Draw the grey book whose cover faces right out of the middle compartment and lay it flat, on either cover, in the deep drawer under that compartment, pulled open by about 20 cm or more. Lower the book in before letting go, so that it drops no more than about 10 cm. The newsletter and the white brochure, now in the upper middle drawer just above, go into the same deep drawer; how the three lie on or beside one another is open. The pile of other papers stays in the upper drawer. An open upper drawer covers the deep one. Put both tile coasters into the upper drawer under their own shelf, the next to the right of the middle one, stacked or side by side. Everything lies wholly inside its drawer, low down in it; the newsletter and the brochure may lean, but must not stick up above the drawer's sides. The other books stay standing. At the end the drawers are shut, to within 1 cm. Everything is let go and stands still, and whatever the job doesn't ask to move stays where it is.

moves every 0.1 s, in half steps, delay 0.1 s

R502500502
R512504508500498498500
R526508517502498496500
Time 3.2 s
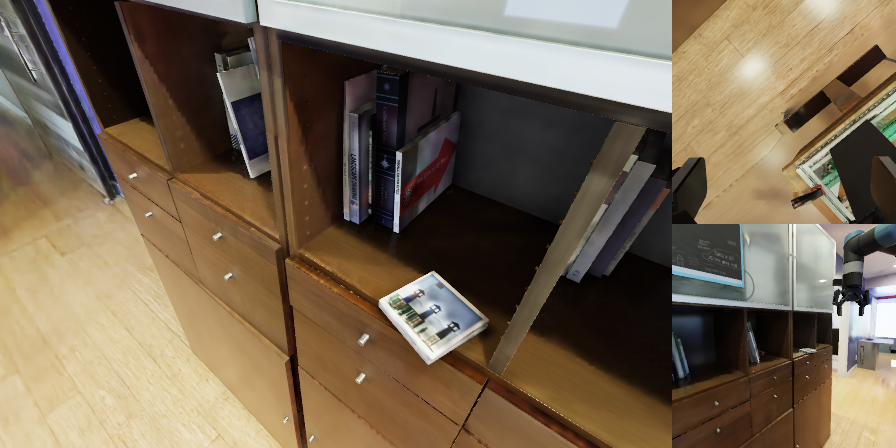C539 R382534308500600501515501401085

R541516529504494494500
R559522542506492492500
R577530554506490490500
R592540566508488488500
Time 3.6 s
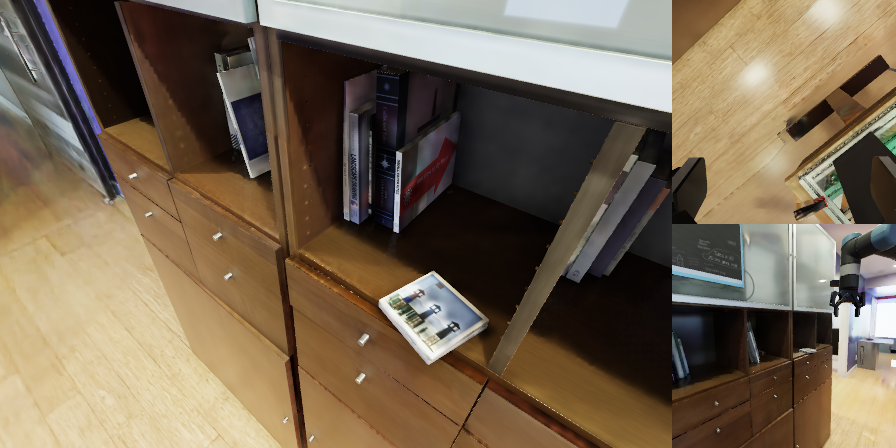C539 R387536312503600503517502402085

R604550579510486486500
R616558589510484484500
R623568599513482480500
R629578609513480478500
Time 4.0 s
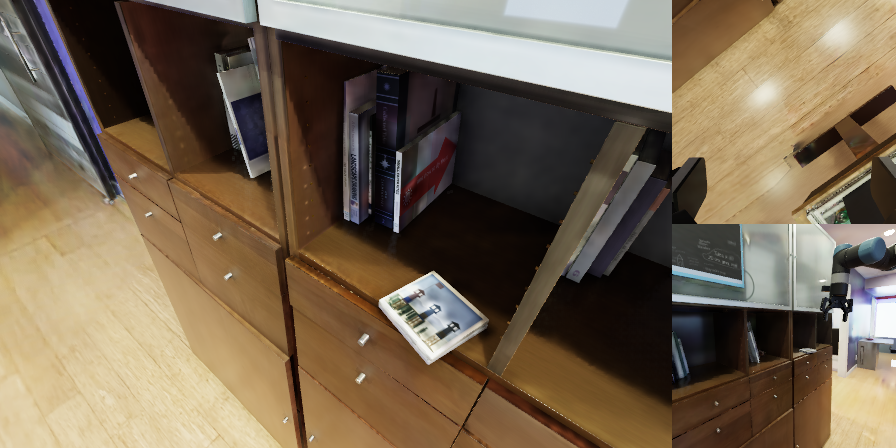C539 R400541321509599507523505403085

R631588615515478476500
R631598621515476476500
R627610627517476476500
R623620629517474474500
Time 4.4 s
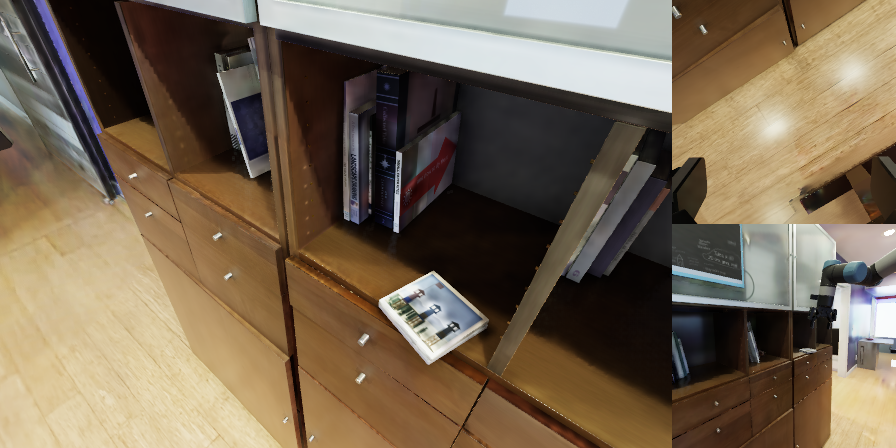C539 R417552335518597514532508406085

R615628631517474472500
R605636631517474472500
R593642628517474470500
R579648624517472470500
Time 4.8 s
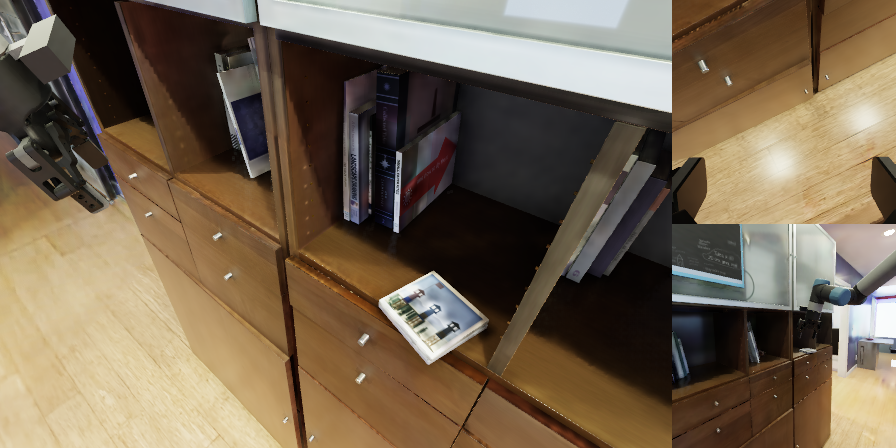C539 R431567351527593524543510410085

R565652618517472470500
R551654611517472470500
R535654605517474470500
R522654597517474470500
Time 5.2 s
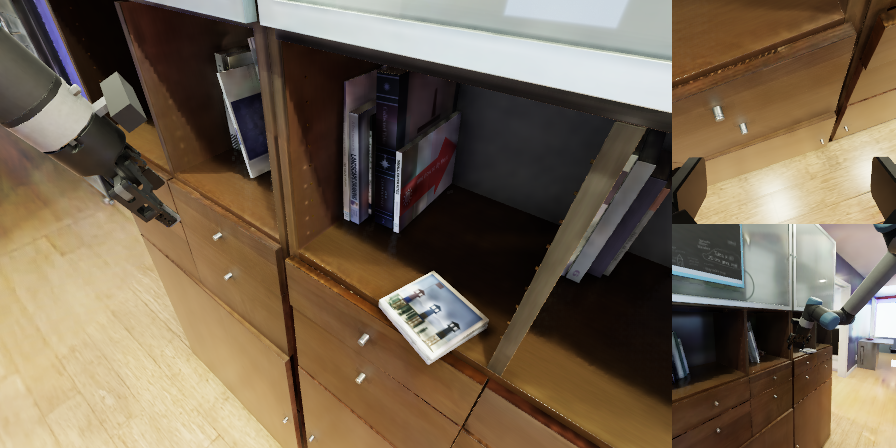C539 R440585365535587534554510417085

R506650586515474470500
R494646576515476470500
R482640566515476470500
R473634555513478472500
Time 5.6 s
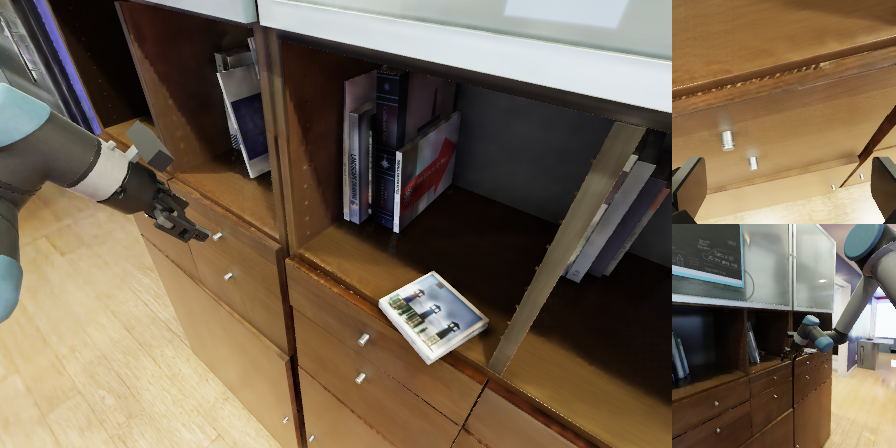C539 R441603375542580543564508423085

R463626545513478474500
R457616537511480476500
R453606529511482478500
R451596523511482480500
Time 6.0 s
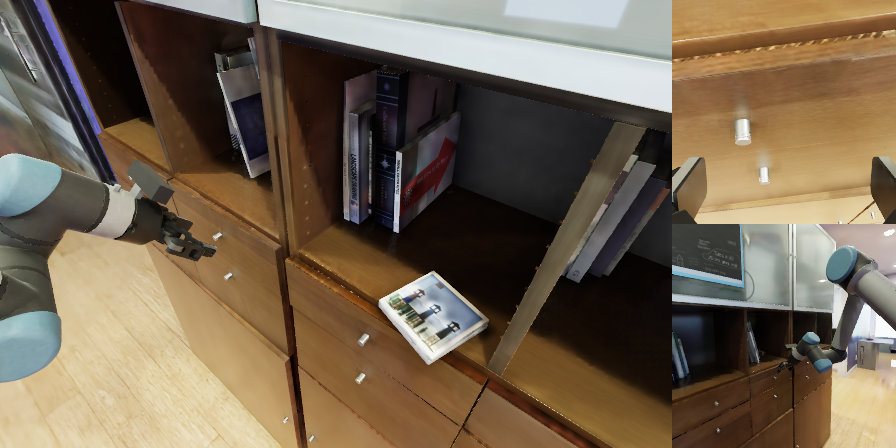C539 R437617381546573551571505429085

R452584517508484482500
R454572511508486484500
R458560507506488486500
R464548505504492488500
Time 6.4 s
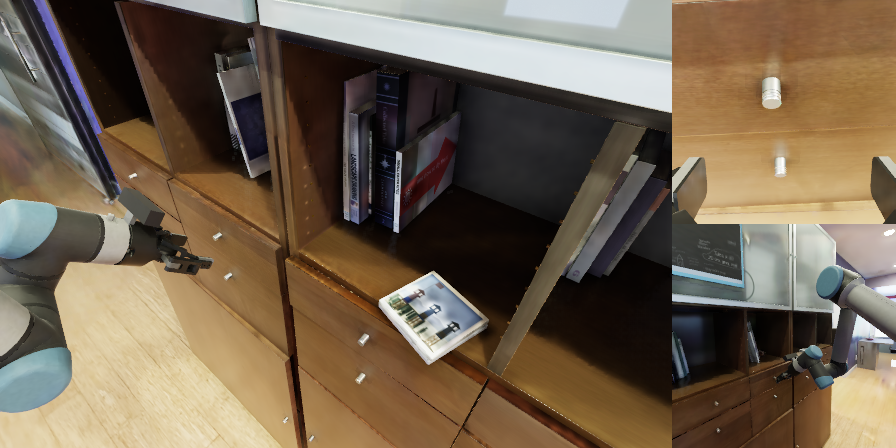C539 R432627383548567557575502434085

R472536503502494492500
R480524501502496496500
R488516500
R492510500
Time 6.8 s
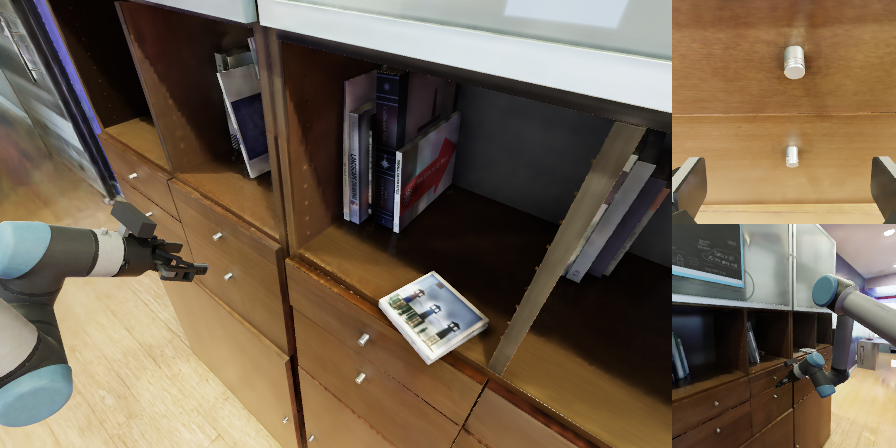C539 R430630383549564559577500436085

R494506500
R494504500
R496504500
R496504500
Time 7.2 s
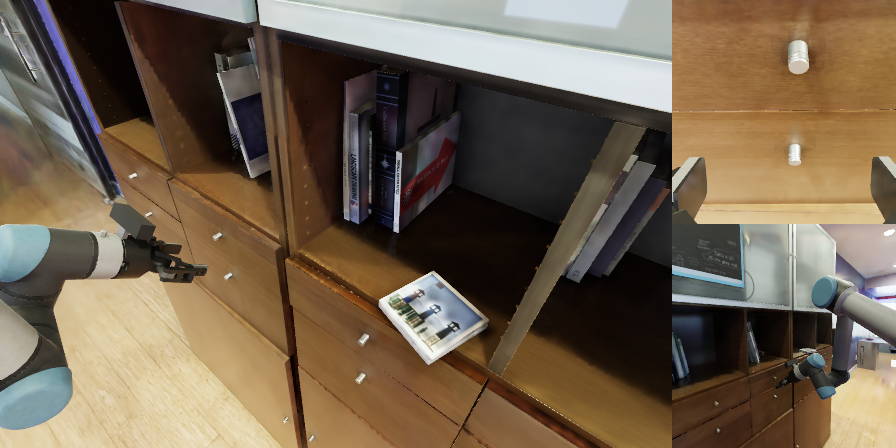C539 R429631383549564559577501436085

hold
hold
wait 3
R504510502498500500460
R508520506498500500460
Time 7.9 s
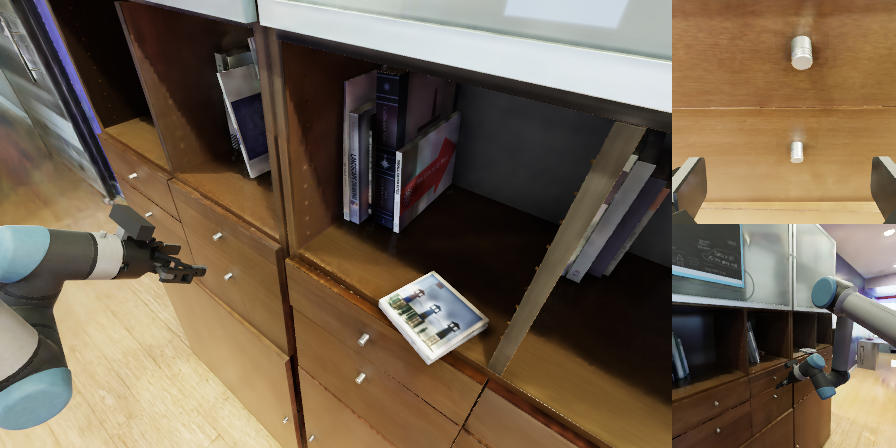C539 R429631383549565559577501436085

R512530508496500502460
R516538512
R518542512496500502460
R520544515496500504471
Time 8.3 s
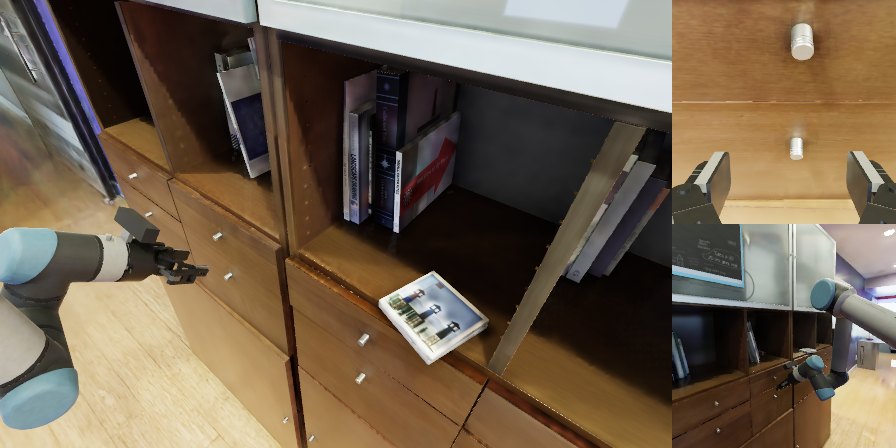C539 R430635384548566558577500436047

R520544515496500504485
R516534512498500502487
R518534512498500502493
R518536512498500502500
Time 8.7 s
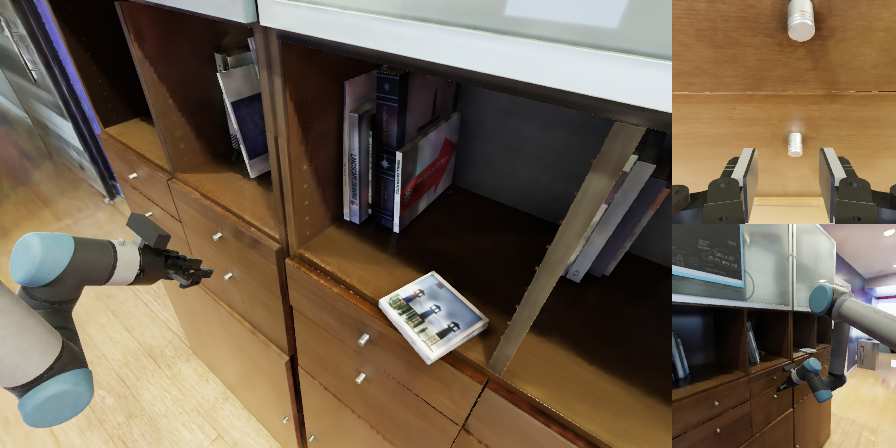C539 R431640385547567557577500436032

R518538512496500502500
R520542515
R520542515496500502500
R520544515496502504500
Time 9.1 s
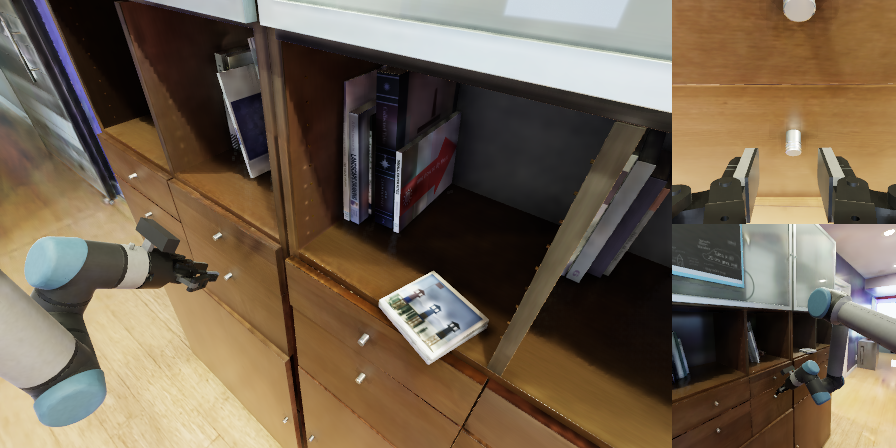C539 R433645387546569556577500436032

R518538512
R518538514
R518538514498500502500
R520538517496500502500
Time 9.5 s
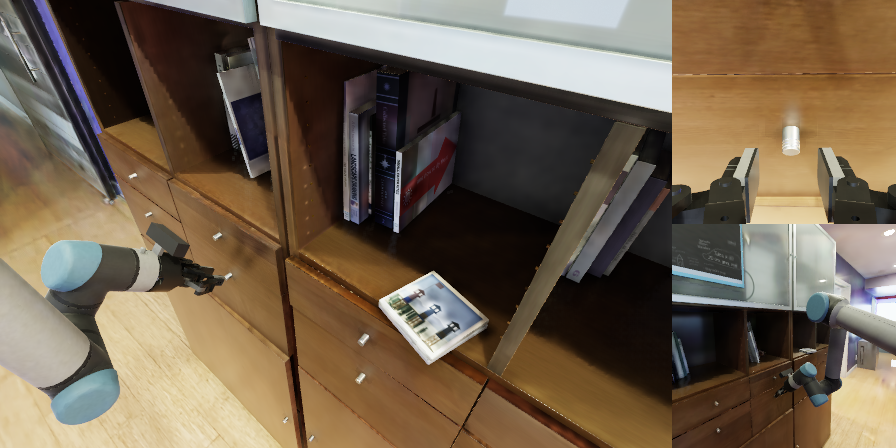C539 R435650388546570555577500436032

R516530512
R516526514
R516522514
R512516512500500500488
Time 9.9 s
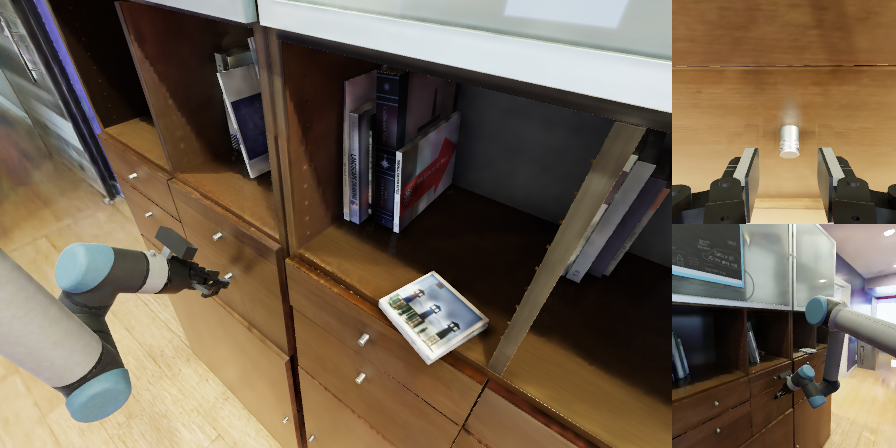C539 R437654390545571554577500436032

R510510508500500500488
R508506506500500500488
R506502504
R504500502500500500495
